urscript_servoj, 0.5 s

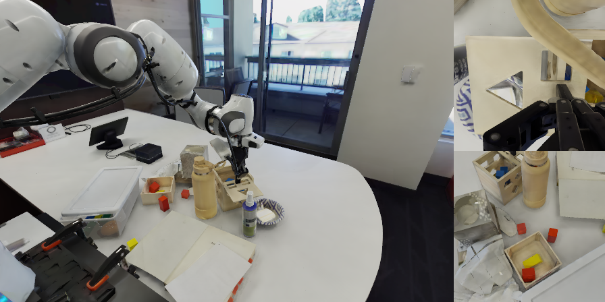R joints -18 57 2 -79 -2 134 22, 682 -196 142, -4 3 -100, 63 78 0, 0. Camera 16 -546 658, 77 46 -45, 50 -86 -2
servoj([-0.3162, 0.9999, 0.0364, -1.3829, -0.0327, 2.3428, 0.3881])
rq_move(255)

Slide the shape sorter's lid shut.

servoj([-0.2537, 1.0932, 0.0351, -1.2246, -0.0240, 2.2709, 0.4514])
rq_move(254)
